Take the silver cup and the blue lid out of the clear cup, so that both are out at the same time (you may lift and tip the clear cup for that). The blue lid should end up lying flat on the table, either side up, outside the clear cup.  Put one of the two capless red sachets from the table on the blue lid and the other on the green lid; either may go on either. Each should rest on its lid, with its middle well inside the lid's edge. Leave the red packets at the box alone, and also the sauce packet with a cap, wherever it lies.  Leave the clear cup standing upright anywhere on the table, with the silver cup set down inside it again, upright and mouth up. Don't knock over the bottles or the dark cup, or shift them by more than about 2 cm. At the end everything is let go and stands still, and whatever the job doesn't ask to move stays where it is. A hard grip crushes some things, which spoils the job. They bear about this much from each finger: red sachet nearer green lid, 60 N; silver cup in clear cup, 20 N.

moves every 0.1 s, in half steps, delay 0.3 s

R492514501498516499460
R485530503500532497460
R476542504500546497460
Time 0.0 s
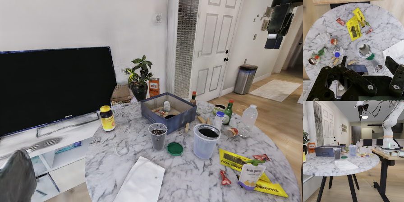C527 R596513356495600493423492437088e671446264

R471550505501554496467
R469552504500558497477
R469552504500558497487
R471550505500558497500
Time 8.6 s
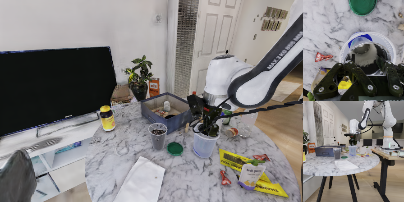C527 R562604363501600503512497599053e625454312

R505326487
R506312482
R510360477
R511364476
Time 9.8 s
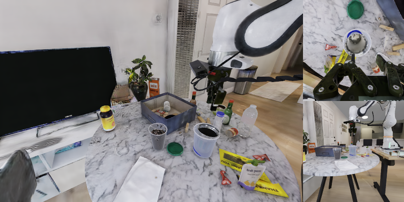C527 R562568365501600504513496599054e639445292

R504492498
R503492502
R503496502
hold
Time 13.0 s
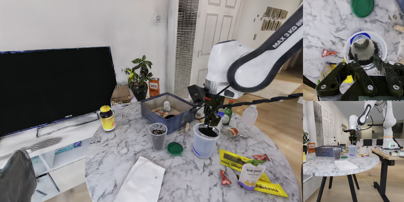C527 R562593363500600500512500599041e629450306

R497496498
R497496498
R498496499
hold
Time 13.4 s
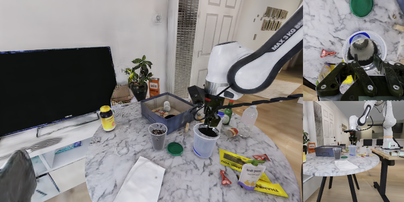C527 R562594363500600501512499599041e629450307

hold
hold
hold
hold
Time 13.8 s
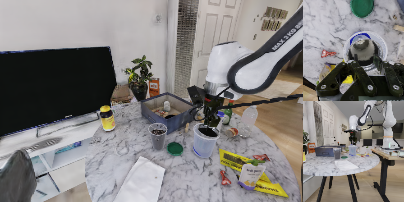C527 R562594363500600501512499599041e629450306

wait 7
R502506497497498500500
R502512497
R502516497
R502522497
R502528497497496500500
R501528498
R500532500
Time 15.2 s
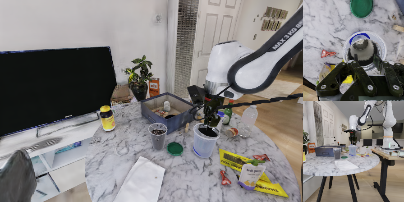C527 R562594363500600501512499599041e629450306

R499534502
R499532504
R499532504
R499532504
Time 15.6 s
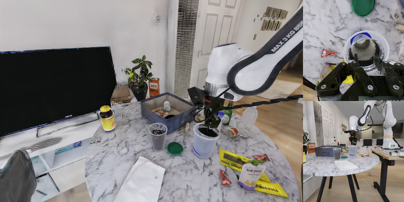C527 R562596362501600500512500599041e628451307

R499530504
R499528504502496501512
R499524504502496501512
R498526503502496501509
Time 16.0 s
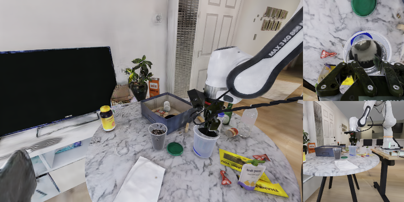C527 R562598362500600499512501599041e627452309

R498528503
R498530503
R498532503e476514511
R498534503e474514510
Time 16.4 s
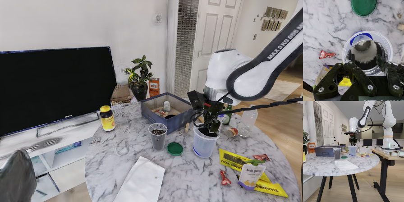C527 R562600363500600500511500599054e626453310

R496530502
R494530498
R494530501
R494528501
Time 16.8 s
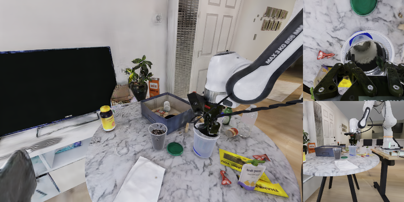C527 R563602363501600501511499599054e625453310

R496530502
R494532501
R494530501
R496534499
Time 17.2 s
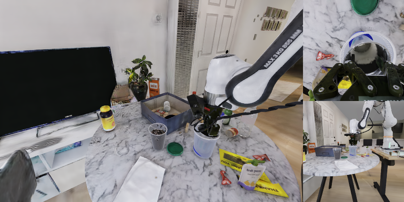C527 R563604363501600501510499599054e623454311

R497540500
R497540500
R497546500
R498550499e465526518
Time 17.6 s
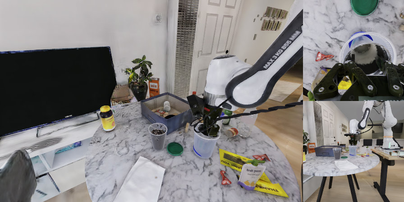C527 R562605363500600501510499599053e623455311

R500500500500500500500
hold
hold
hold
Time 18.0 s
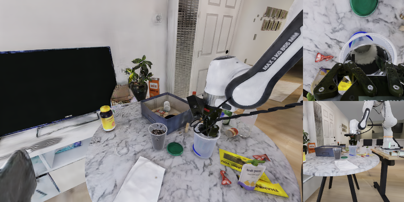C527 R562605363500600502510498599053e622455311

R500486500
R500472500e520488490
R501474498
R502478497
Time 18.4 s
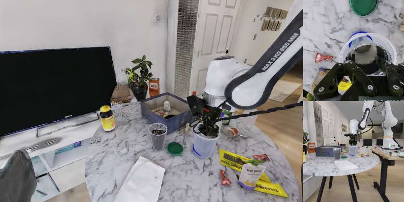C527 R562605363500600502511498599053e622455310

R504488495
R505496494
R507500495
R507502495
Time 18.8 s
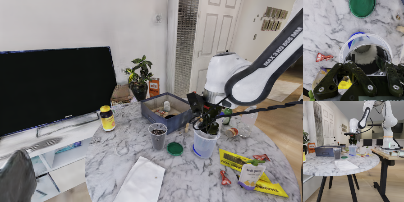C527 R561602364500600503511498599053e623454309

R505500497
R504500498
hold
hold
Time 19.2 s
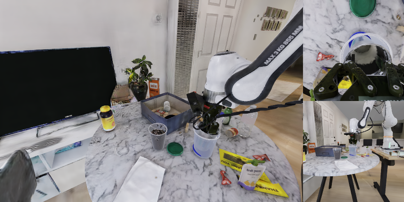C527 R562602363500600502511498599053e624453309

hold
hold
hold
R500452500
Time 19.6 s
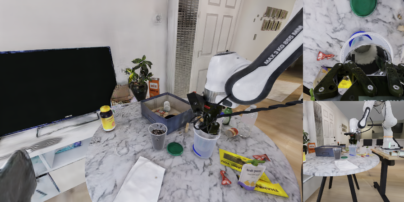C527 R562602363500600501510499599053e624453309

R500404500
R500360500
R497334500
R501326498498498503500
R505330497498494503500
R528376499496478502500
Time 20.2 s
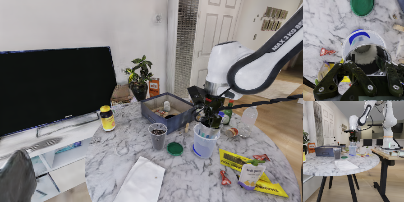C527 R563591363501600501510498600053e630450304

R547420501496464502500
R562466505496454502500
R572494506495450503500
R576506506495448503500
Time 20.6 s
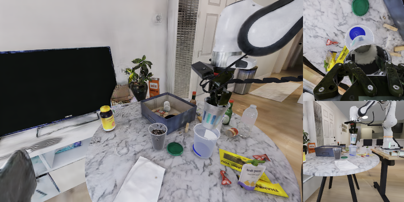C527 R565566363502600502502498600053e641444291

R576506504496448505500
R573502504498446506500
R572500506499446504500
R571498507501446506500
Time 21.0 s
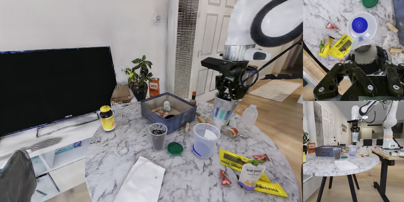C527 R577564364503600501476500597053e648443286

R573498511501444506500
R574498512502444504500
R577498515505444504500
R577512515505444504500
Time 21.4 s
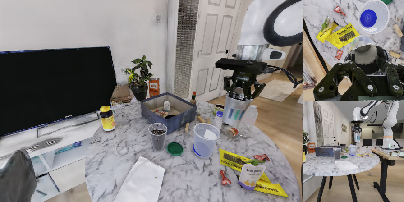C527 R589564364502600499450502587053e653443282

R576526514505444504500
R554556515505458504500
R533578513505474504500
R516592512503484502500
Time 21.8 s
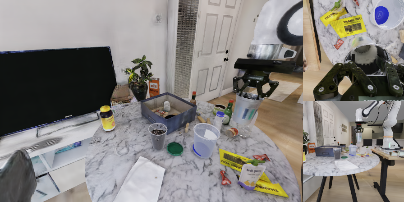C527 R601565365501600498427502568053e659443279

R505602517503490500500
R500608520
R496610522
R493612522
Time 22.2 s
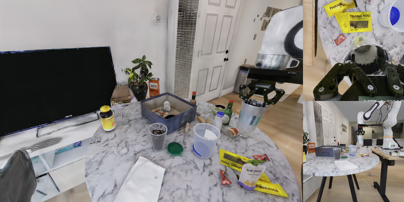C527 R607574364500600499418500557053e659443281

R491610521
R490604520
R490582520
R491572521
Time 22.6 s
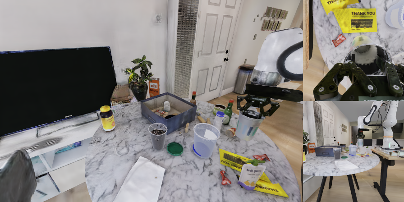C527 R608588365501600500417501555053e651443290

R491560524
R490554525
R490548525
R489540524
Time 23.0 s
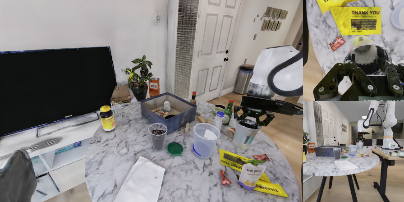C527 R608599364501600499417501555053e643445300

R487536523
R486532522
R486532522
R487532523
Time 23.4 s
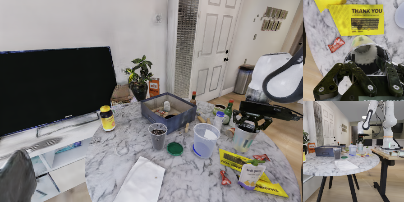C527 R608605364500600499417501555053e638447304

R490530523
R490526523
R493520522
R493516522
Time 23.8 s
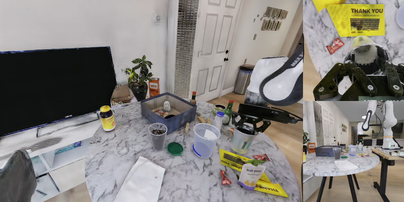C527 R608607364500600498417501555053e636448306

R493514522
R493512522504502501489
R493512522504502501489
R495512519503502500491
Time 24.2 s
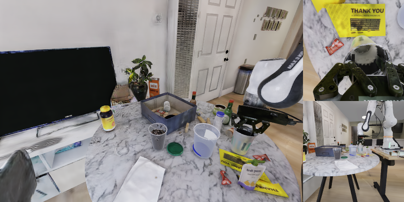C527 R608609364501600498416501555053e634449308

R497512513
R497508508
R500500500
R500500500
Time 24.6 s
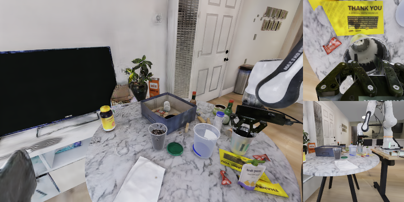C527 R607610366500600500417500556042e633450309

hold
hold
R500496497
R500458497
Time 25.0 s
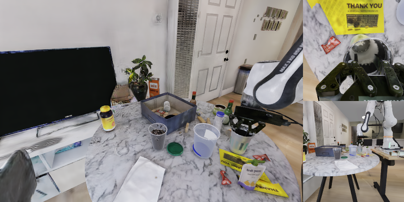C527 R607611367501600500417501556042e632451310

R500420497
R494378495501500498507
R486346492505502497507
R461368488515502491505
R442404483522502484500
R438446479525502481500
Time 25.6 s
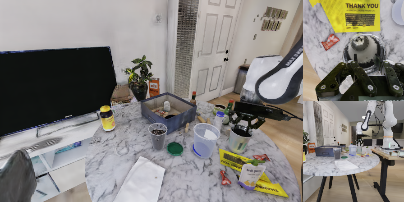C527 R605604369501600501416501554047e636449306

R430478479527502475500
R427492489528502474500
R433494501528502474500
R429496510531502473500
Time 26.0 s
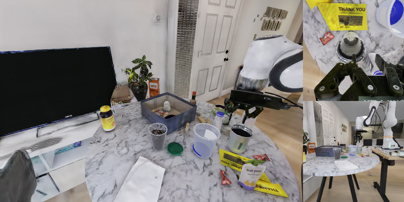C527 R596590368506599512415499553049e644444296

R424496516532502472500
R428498517533502475500
R422498518534502473500
R420496521537502473500
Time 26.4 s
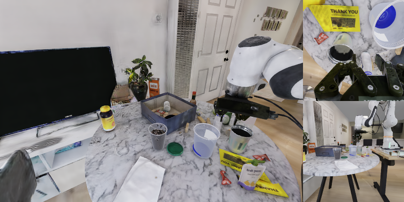C527 R584589366516596525414501552049e638445296

R426496523534502476500
R419494525537502476500
R419494528537502476500
R422492528536500477500
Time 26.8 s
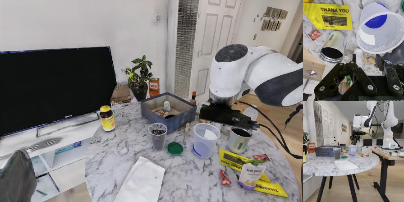C527 R571589365527589537414505551049e628449299

R443494527529500482500
R452492529527502485500
R461488530525502487500
R464484530524502489500
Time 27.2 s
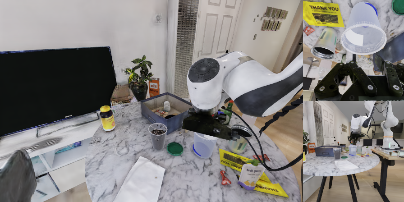C527 R559589365536580549414508551049e617454302

R466484527523500490500
R470484525522500492500
R476484524522500492500
R479482524519500492500
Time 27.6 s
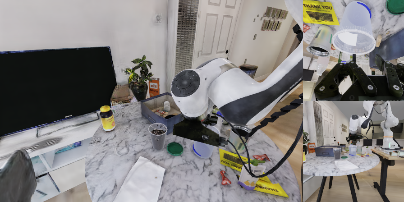C527 R553589366540574554415510551049e610458303

R481482524519500492500
R480482522521500493500
R484480523519500495500
R490482523515500497500
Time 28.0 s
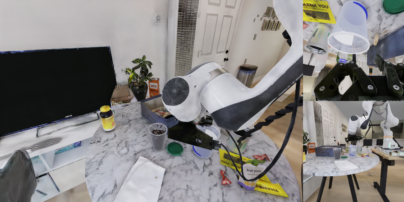C527 R550590366543570557415511551049e606461303

R494480523514502498500
R499478524514502498500
R500478523514502498500
R501480521513500500500
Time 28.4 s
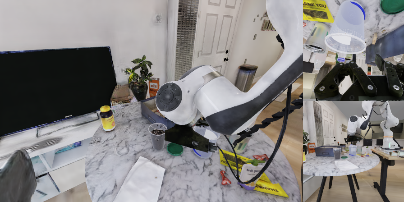C527 R547590366544568559415511551049e603463303

R502480520513500500500
R502484517510500500500
R501488511507500501500
R501492506
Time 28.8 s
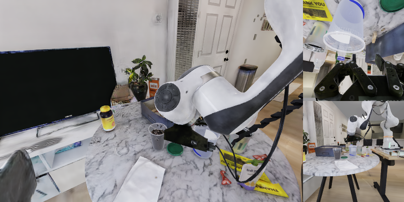C527 R547589367545567560415511552049e603464303

R502496501
hold
hold
hold
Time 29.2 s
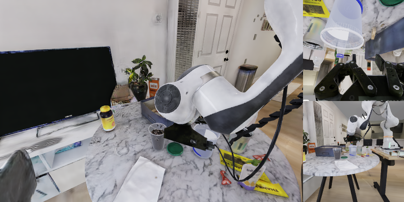C527 R547588369545564562415508552049e603464303

hold
R508520503
R511540509
R516556512
R516570512
R515568514
R513560513
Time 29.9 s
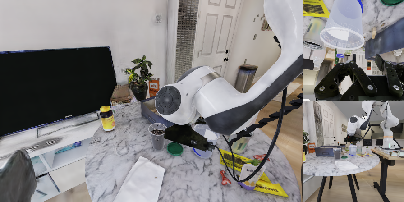C527 R548589369545563563415508552049e602464304

R507542511
R501526506
R498518503
R496514502
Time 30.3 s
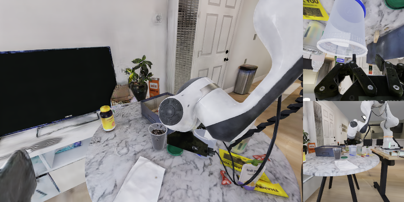C527 R551596371546563563415509552049e600467305

R496512502498500503460
R496512502498500503460
R499512502496500502460
R499510502496500502465
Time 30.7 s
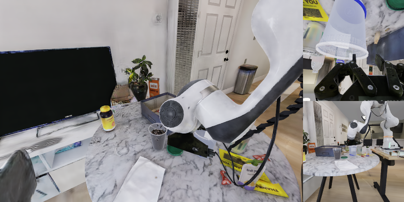C527 R551598371546563563415509552048e599468306

R502506501497500500474
R502502501498500499484
R501468498493500502493
R501434496487500507493
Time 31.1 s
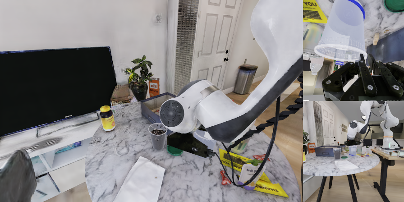C527 R551599372545564563415508552011e599468306

R492412478475500513493
R486398456465500518493
R477418426460498522493
R473446405457498522493
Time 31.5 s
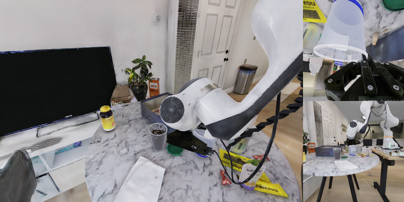C527 R550597373543566561415508552007e601467306

R479474410462498519493
R479492407462498519493
R474500406461498518494
R477500419465498516494
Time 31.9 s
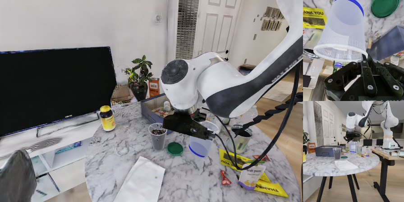C527 R544587365535580548414507551007e609459304

R473496415464498517494
R468494411462498519494
R473490418465498518494
R471494417464498520494
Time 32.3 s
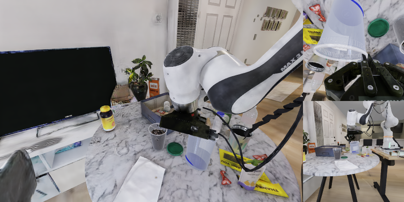C527 R538588354526590534413507549007e612457304

R471498411460498522494
R480498426466498517494
R480506426464498520494
R475516422460498522494
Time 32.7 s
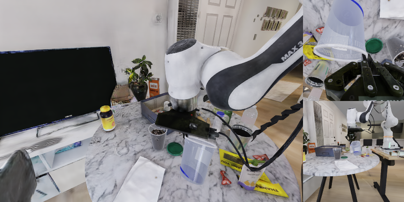C527 R531590343516597517413506548007e614456304

R472530419455498525494
R470542421451498527494
R470552425449498529494
R467558428449498529494
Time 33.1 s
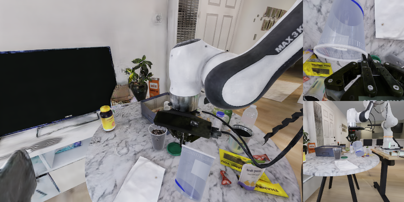C527 R526592333505600499412505547007e615456306

R464558429449498529494
R461558426448498531494
R458556424448498531494
R456550427449498529494e488576593
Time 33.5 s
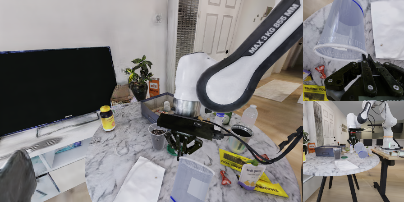C527 R522599324491597476411503546006e614460313

R458534444460500525494e490566574
R457526451461500523494
R459520455463500524494
R462514458464500523494
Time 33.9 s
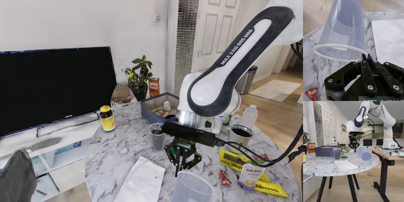C527 R519608315479587455411502545006e613468325

R467512467456500527494
R473510473452500529494
R476502479459500524494
R477500484457500525494
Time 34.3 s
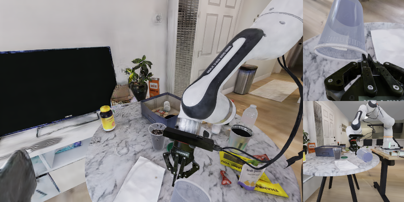C527 R516613310471576442411500545006e613478335

R476496481455500525494
R476490479459500524494
R475490480456500527494
R476492481455500528494
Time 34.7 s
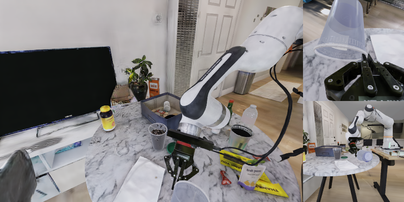C527 R516617310464563431411498545006e617489345

R475488483460500525494
R475486486470502519494
R476480489479502514494
R478474486485500509494
